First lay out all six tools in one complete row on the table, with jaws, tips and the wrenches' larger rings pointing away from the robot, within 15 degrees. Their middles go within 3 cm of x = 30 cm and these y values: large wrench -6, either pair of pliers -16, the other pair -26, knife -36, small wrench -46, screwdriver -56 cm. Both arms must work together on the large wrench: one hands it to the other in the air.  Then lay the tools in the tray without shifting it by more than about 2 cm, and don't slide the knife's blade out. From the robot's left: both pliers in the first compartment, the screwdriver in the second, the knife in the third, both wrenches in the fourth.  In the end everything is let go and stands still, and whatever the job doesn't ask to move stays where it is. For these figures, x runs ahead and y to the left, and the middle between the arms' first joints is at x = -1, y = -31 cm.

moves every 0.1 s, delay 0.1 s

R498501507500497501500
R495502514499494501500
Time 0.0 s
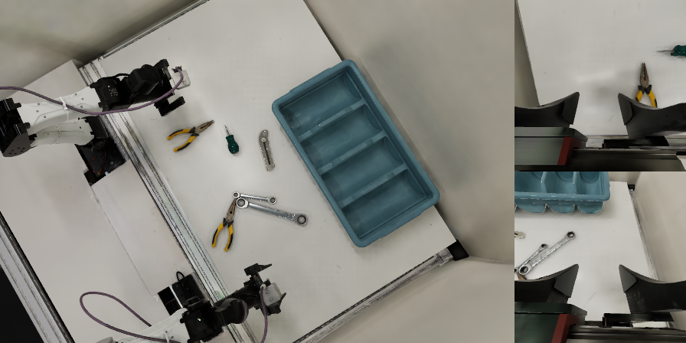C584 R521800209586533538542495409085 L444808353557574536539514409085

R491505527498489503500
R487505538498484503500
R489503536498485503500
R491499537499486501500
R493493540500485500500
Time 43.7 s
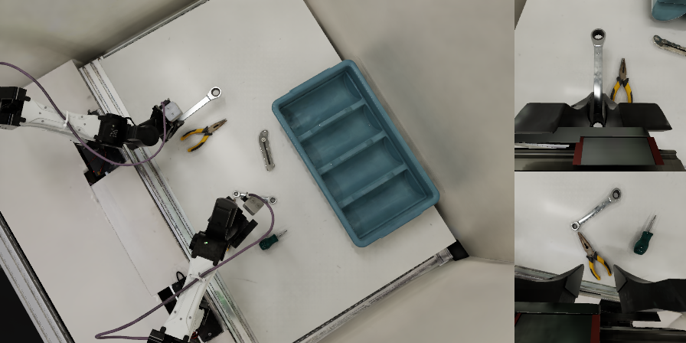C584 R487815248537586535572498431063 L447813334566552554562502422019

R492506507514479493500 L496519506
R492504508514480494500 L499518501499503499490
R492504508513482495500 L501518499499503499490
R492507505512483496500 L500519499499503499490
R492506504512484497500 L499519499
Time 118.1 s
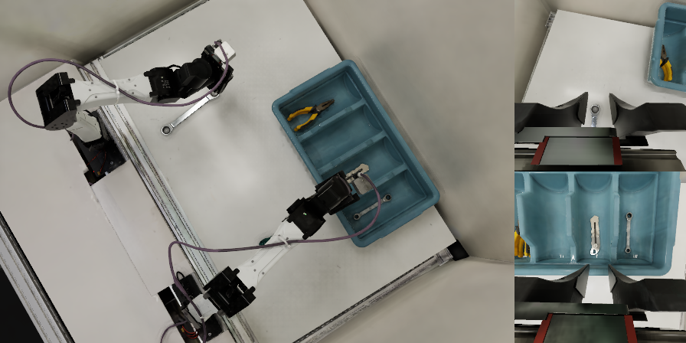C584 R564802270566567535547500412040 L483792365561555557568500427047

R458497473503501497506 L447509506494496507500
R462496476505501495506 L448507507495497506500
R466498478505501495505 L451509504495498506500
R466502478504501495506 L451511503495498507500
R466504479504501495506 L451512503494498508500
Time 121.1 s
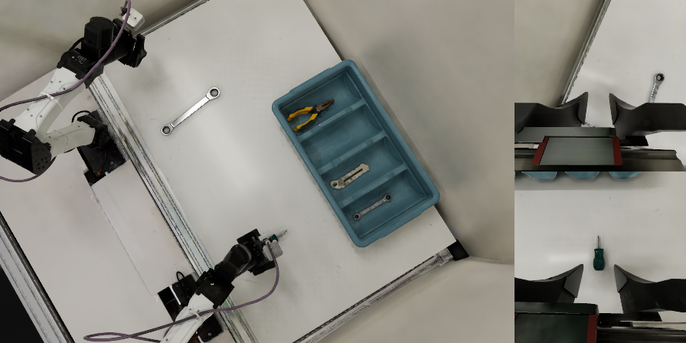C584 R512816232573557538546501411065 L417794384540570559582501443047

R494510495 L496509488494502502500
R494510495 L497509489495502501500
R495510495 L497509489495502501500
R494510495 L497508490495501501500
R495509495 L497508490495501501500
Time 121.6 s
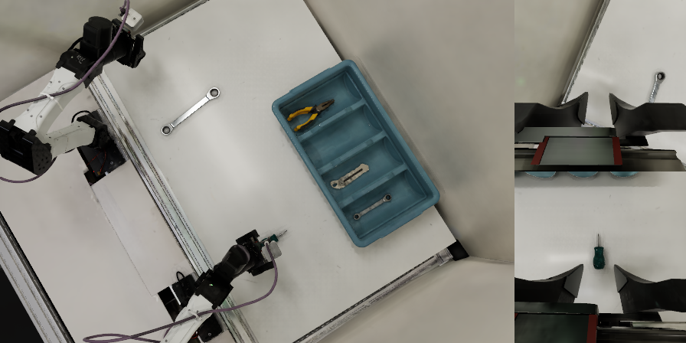C584 R511817231573557538546501411065 L417795384540571558582501442047

R497504497 L498507493496501501500
R500501499 L498505495
L499502498
hold
hold
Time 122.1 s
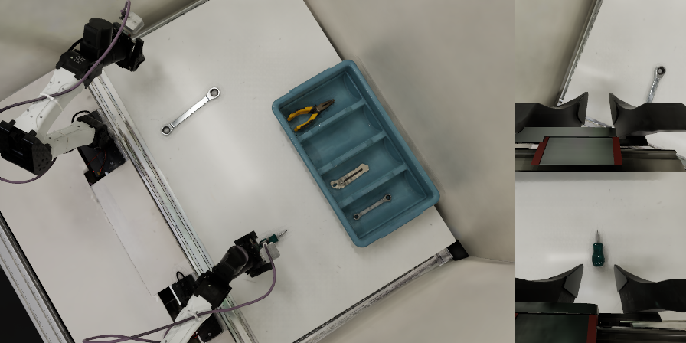C584 R510819230573558537545501411065 L416797381540574554581499442047

L501499502
L501499502
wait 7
R504505503500499499500
R509510506500498499500
R513515509
R515516511501496499500
R513513513503495498500
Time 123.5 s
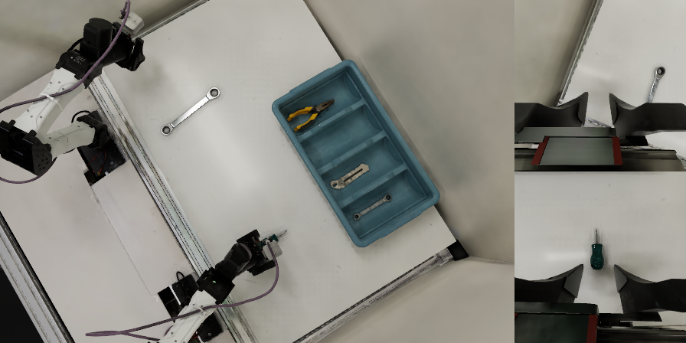C584 R512824230572560536545499411065 L416797381540573555581499442047

R511511513504495498500
R507508512504495498500
R505506510504496498500
R504505508503497497500
R503505507503497498500
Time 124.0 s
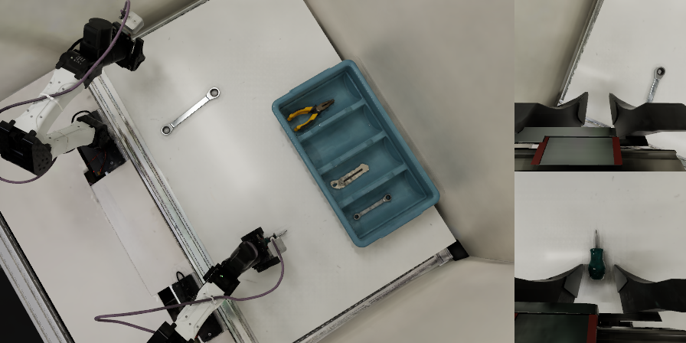C584 R515830232571559538547500412065 L416797382540573555581499442047

R502502506502497498500
R502499505502498499500
R500499503
R499499502
R499499502500498500460
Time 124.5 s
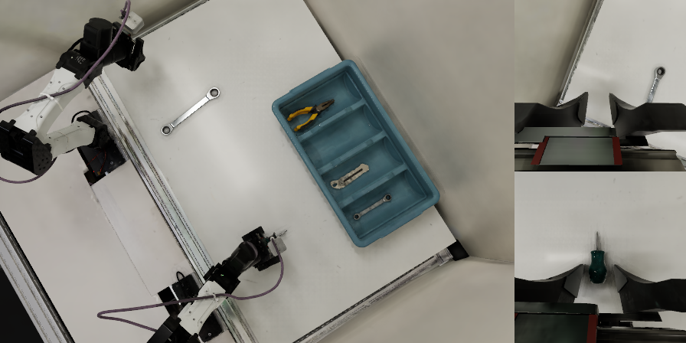C584 R516831233572558539547501412065 L416797382540573555581499442047

R499499502500498500460
R499499502500498500460
R500499502500498500468
R500499501500499500468
R500499501500499500468
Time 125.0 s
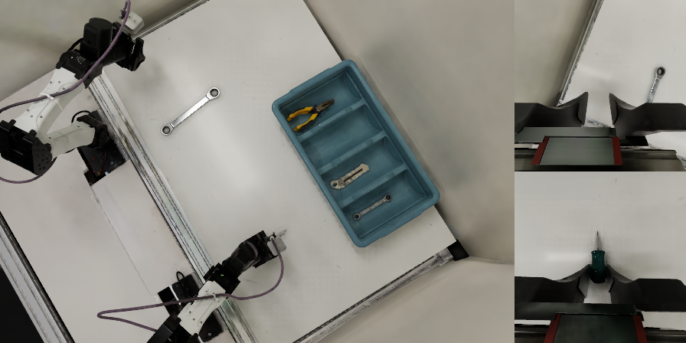C584 R515831234571558540548500412034 L416797382540573555581499442047

hold
hold
R500493500
R500487501
R501476500
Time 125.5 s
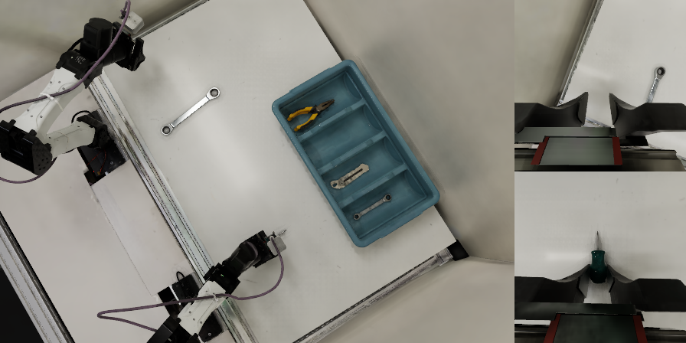C584 R515831234571558540549500413034 L416797382540573555581499442047

R503464502
R505461504
R504465504
R501481500
R500493498
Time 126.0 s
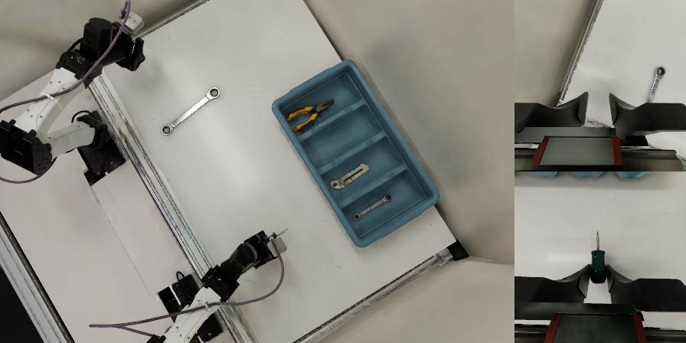C584 R515821234571556542549501413034 L416797382540573555581499442047

R501495499
R503492502
R504490504
R505489504
R505489504502501498490
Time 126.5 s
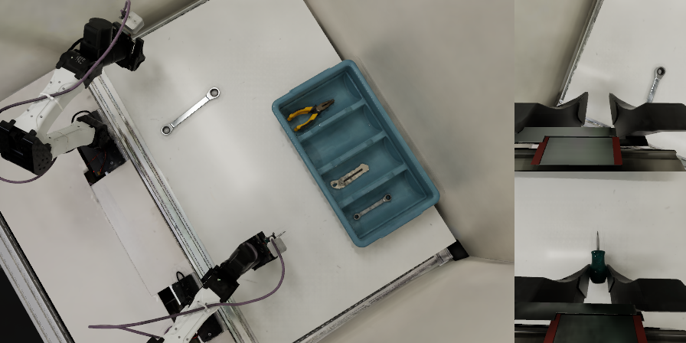C584 R514822233570560540549500413034 L416797382540573555581499442047

R504492503
R502496501
R501498500
hold
hold
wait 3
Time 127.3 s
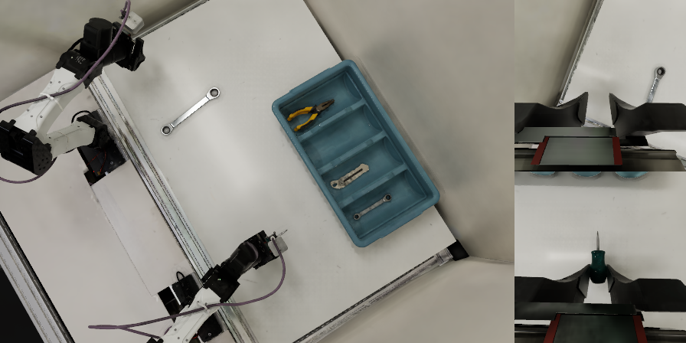C584 R515820234571558540549500413034 L416797382540573555581499442047

hold
hold
hold
R504496506
R507492511
R514485521
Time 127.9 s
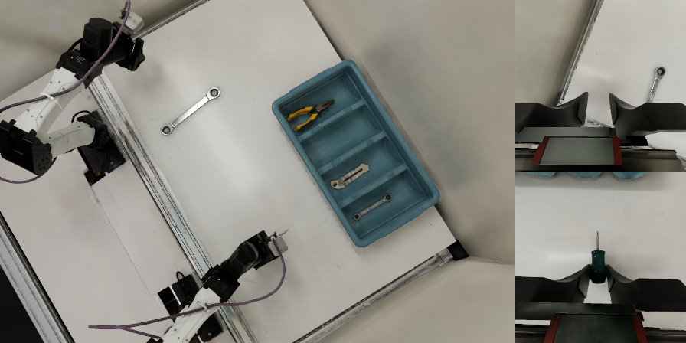C584 R516818234571557540549500413034 L416797382540573555581499442047

R518484528
R518485530
R518486532499499501490
R517487531
R517488532
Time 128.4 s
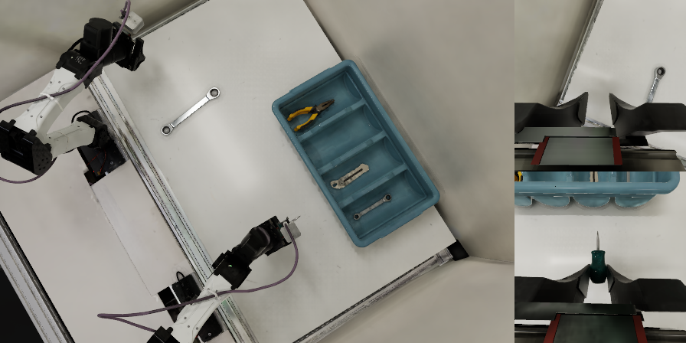C584 R525809246573555541548501412034 L416797382540573555581499442047

R511493524
R511493524
R512493525497500502490
R516490531497500502490
R512494526
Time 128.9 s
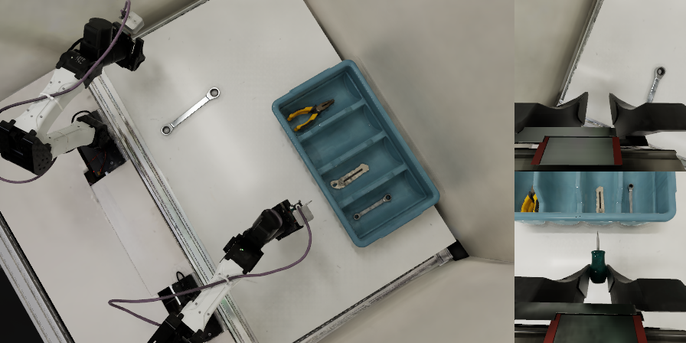C584 R533802257573555541548502412034 L416797382540573555581499442047

R512497525498500502490
R512500525497500502490
R517499532497500502490
R512502527497499502490
R512505527497499502490
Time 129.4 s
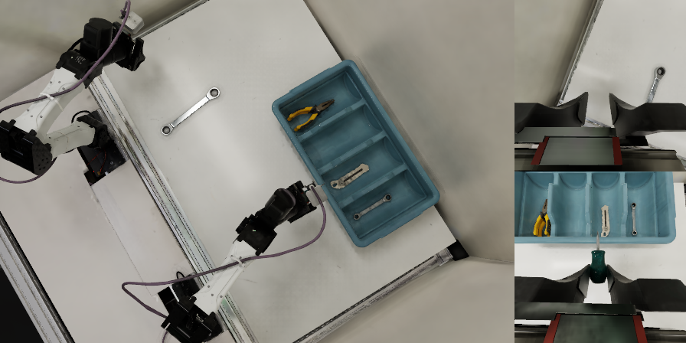C584 R541796269574554541547502412034 L416797382540573555581499442047

R513508528497500502490
R518508535497500502490
R520509539498499502490
R519510538497499502490
R517511533497499502490
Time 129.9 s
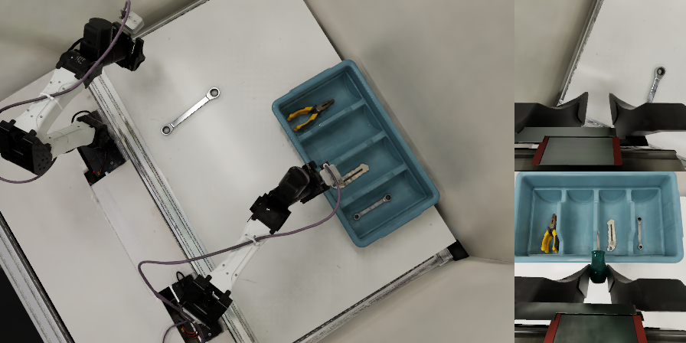C584 R550794281574553540547502412034 L416797382540573555581499442047

R517512534497499502490
R516516535497500502490
R513517530497500502490
R512524530497500503490
R512530529496499503490
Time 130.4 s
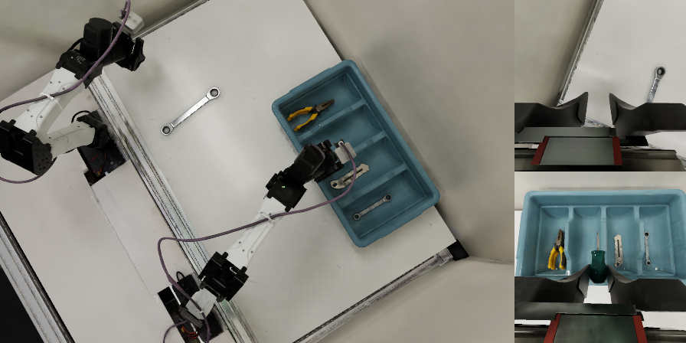C584 R560795295575552541547502412034 L416797382540573555581499442047

R509527524497499502490
R509533523497499502490
R507538521496499503490
R510538525497499502490
R509541525
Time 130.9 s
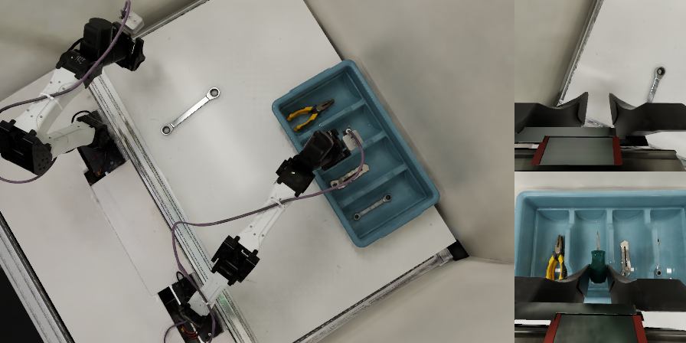C584 R566802304575553540546502411034 L416797382540573555581499442047

R505545520497499502490
R502544516497499502490
R500540513497499502490
R500534512
R499523510
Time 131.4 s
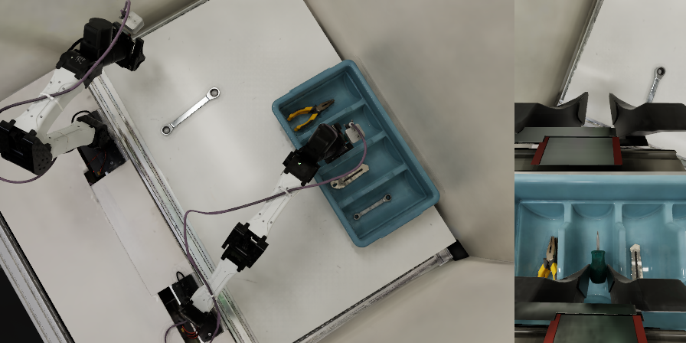C584 R570816310574556539547500412034 L416797382540573555581499442047

R498521508499500501490
R498518508
R498518508
R495522505499499502490
R495522505
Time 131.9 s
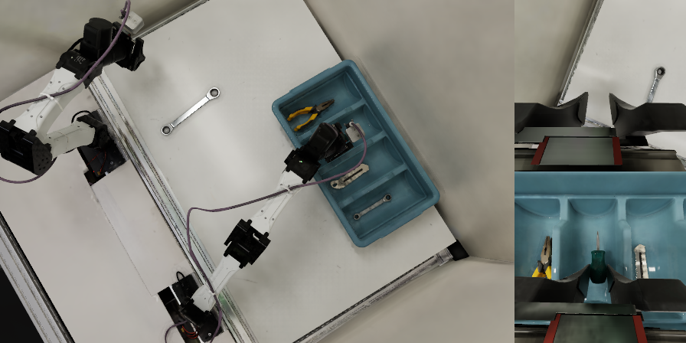C584 R571820311573556538546500411034 L416797382540573555581499442047

R495523505
R495524505
R495525505
R494526504498499502490
R493528503497499503490
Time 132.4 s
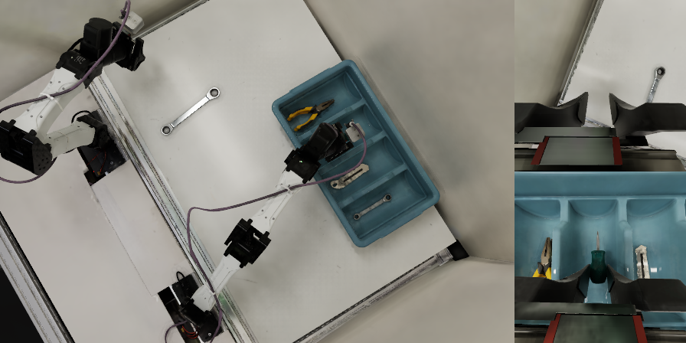C584 R571820312574555539546501411034 L416797382540573555581499442047

R493528502497499503490
R493524502497499503490
R493518502498498502490
R494516503
R494515502
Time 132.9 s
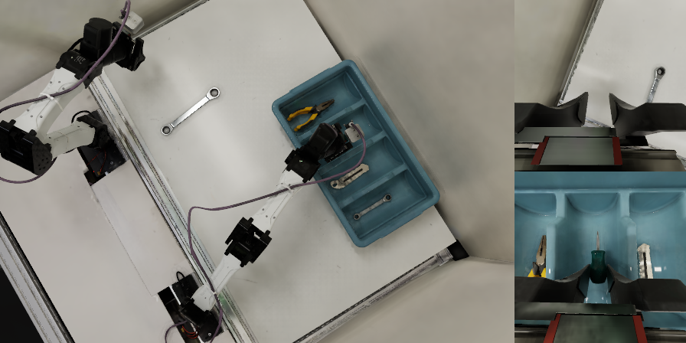C584 R571824311573556538546501411034 L416797382540573555581499442047

R494515502
R496514501
R497509500
R500503500
hold
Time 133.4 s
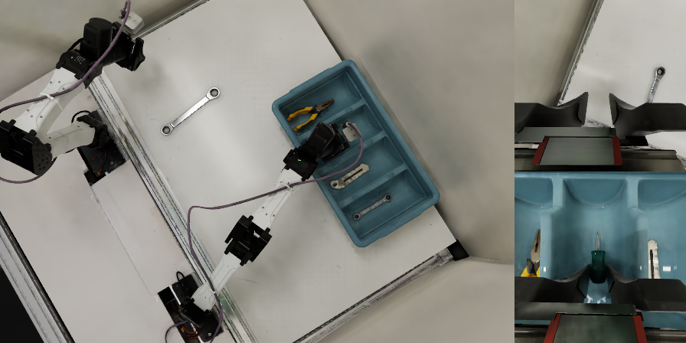C584 R569828312572558538547499412034 L416797382540573555581499442047

R501495501
R502495501
R502495500
R501495500
R502495500
R502495499
R502496499
R501496500
R501496500500501500514
R501495500500501500509
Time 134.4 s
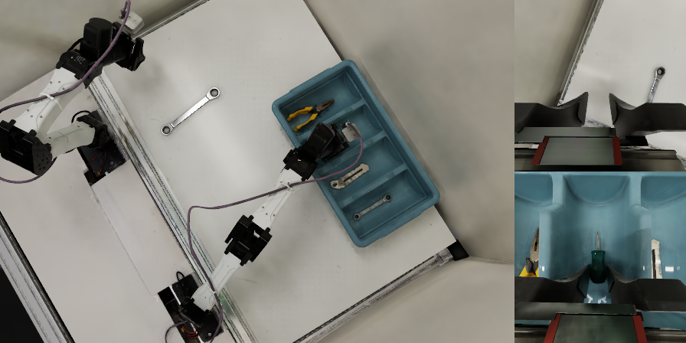C584 R569829312572558538547500412034 L416797382540573555581499442047

R501495500500501500508
R501498499
R499499497499501500500
R499496496
R499483497499500499500
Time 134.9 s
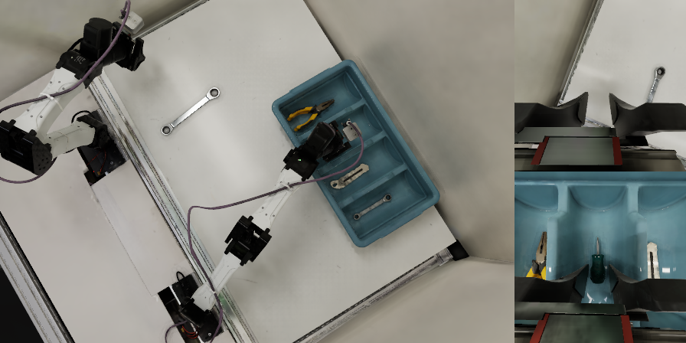C584 R570826313572557539547501412042 L416797382540573555581499442047

R499471497500501499500
R496453498501500496500
R494436499503500494500
R481429500504500492500
R469422503505500491500
R456435505504499492500
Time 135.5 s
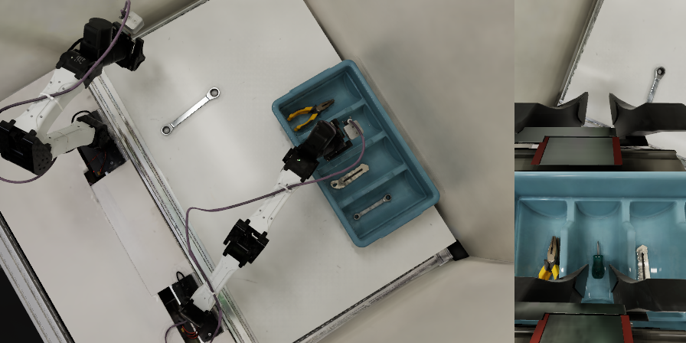C584 R568816312573555540547500412042 L416797382540573555581499442047

R451451509504499494500
R451471508502500496500
R467487503
R469494501501502499500
R467492499501503499500
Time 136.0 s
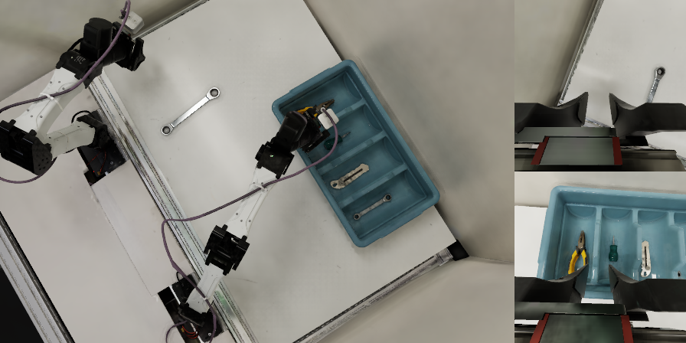C584 R551802318574550545552499415042 L416797382540573555581499442047

R459487500502502498500
R464479502504502497500
R461476505505501497500
R461479504505502498500
R459485501504503498500
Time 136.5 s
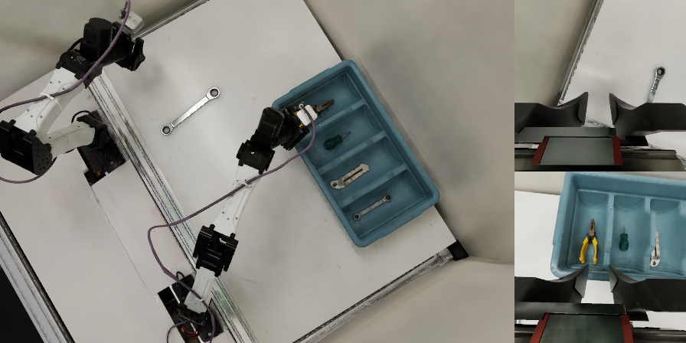C584 R537802320573551546554498416042 L416797382540573555581499442047

R467489499503503499500
R464493500502503499500
R464494501503503498500
R460497499502503498500
R466496498502503498500
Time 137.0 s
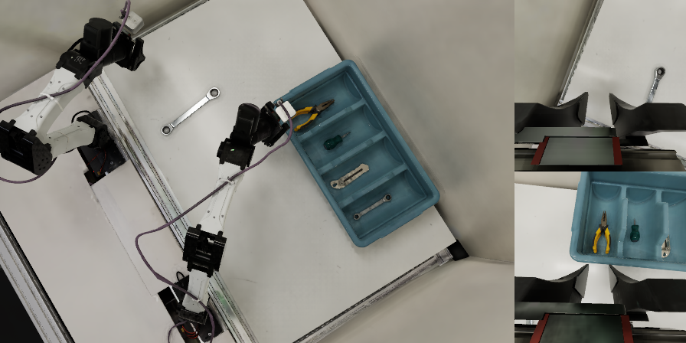C584 R523803323573550547555499417042 L416797382540573555581499442047

R464494500503502498500
R465495499504503498500
R462497498503503499500
R470495497503503499500
R468496499503503499505
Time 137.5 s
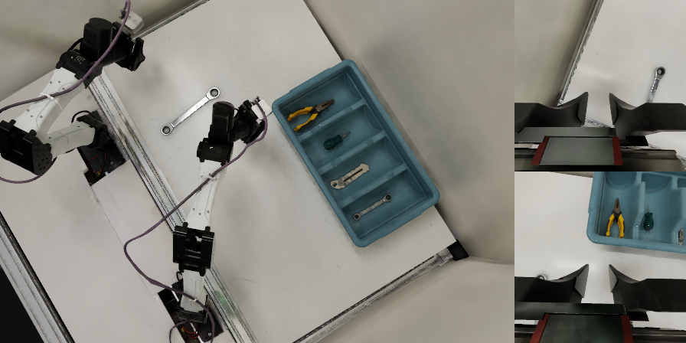C584 R507806325572550549557499418042 L416797382540573555581499442047

R467500497502503498505
R466503496501504498500
R459507497500503498500
R456509498
R464511496499503499500
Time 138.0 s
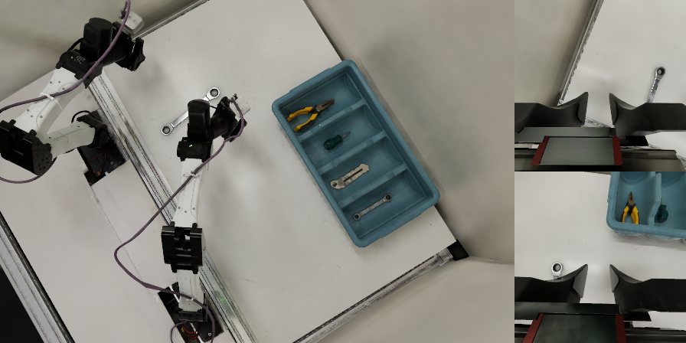C584 R493806329571547552559501419046 L416797382540573555581499442047

R465515496498503499500
R465519498497503498500
R473519497497504498500
R468520499497503498500
R466519498497503498500
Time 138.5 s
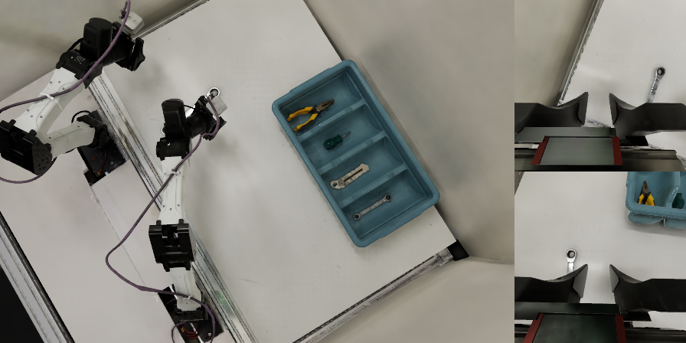C584 R478808330570547554560503420046 L416797382540573555581499442047

R477513498497504498500
R475514498497503497500
R474516497497503497500
R472517497497503497500
R468518497497503497500
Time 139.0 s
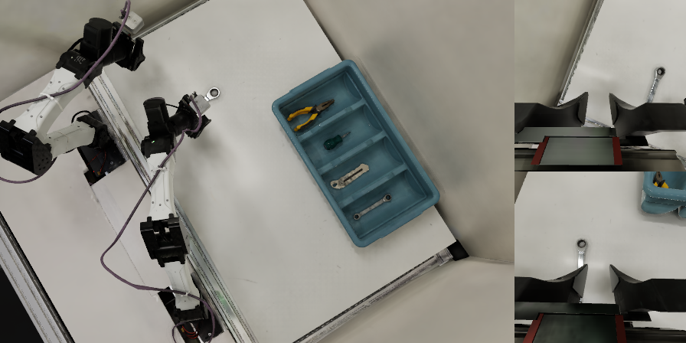C584 R466811333569547555561503421046 L416797382540573555581499442047

R469518497497503497500
R474516495496503497500
R486513493496504496500
R491512492496504496500
R493511492496504496500
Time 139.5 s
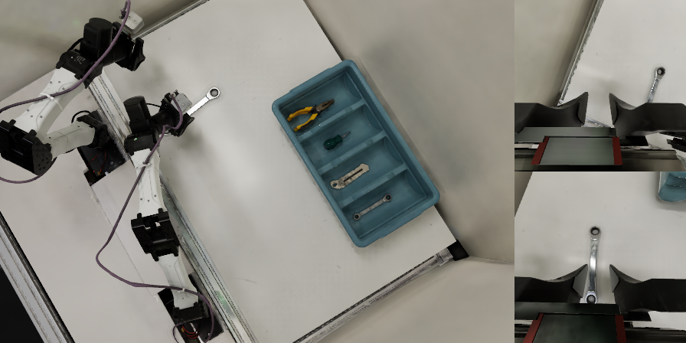C584 R453814335568547556562504422046 L416797382540573555581499442047

R493511494497504496500
R492512494497503496500
R492512492496503495500
R493512492496503495500
R496509493497503495500
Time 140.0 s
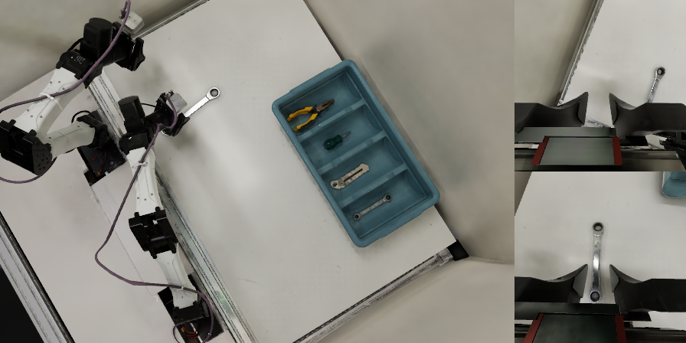C584 R449816336568547556562504422046 L416797382540573555581499442047

R497510493497503496500
R497510493497503496500
R498509493497503496500
R499509492497503495500
R500509491496502495500
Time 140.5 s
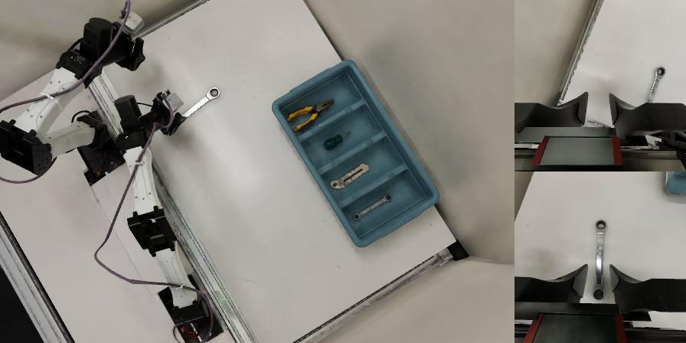C584 R447816336568547556562504422046 L416797382540573555581499442047

R502508492496502495500
R503509492497503495500
R503508492497503495500
R502508494497502496500
R501506495498501497500
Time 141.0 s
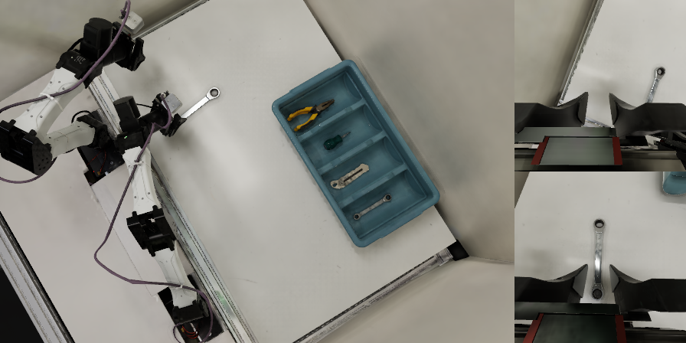C584 R447817335570547555561502421046 L416797382540573555581499442047

R501502498
hold
hold
hold
hold
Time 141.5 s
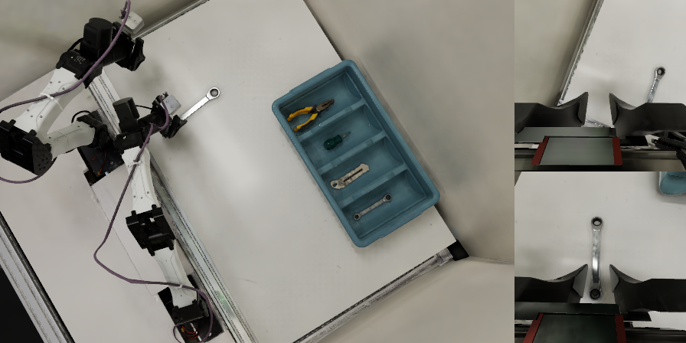C584 R447818334571546553560499420046 L416797382540573555581499442047

R504504504
R507508508
R511514513
R513520517
R515523518
R514522517
R509518514
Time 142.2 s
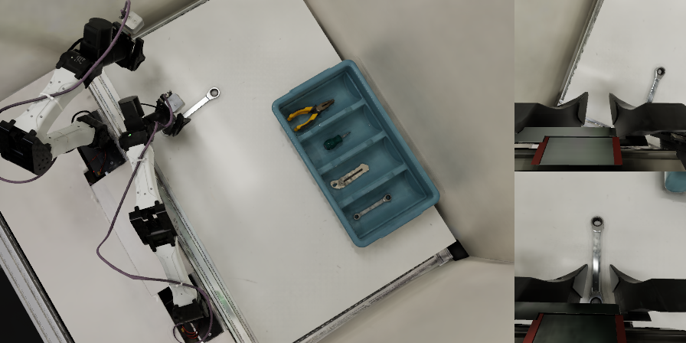C584 R450824337572545552560498420046 L416797382540573555581499442047

R503515512501498502500
R499513510502498503500
R498512508501498503500
R497512507501498503500
R497514505500498503500
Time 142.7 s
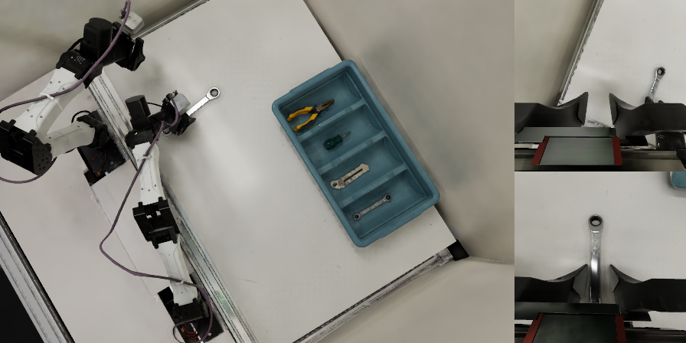C584 R452829338573545552559498419046 L416797382540573555581499442047

R498513505500498502500
R499511504500498502500
R499509503500498502500
R499510502499498502500
R499510501498498502500
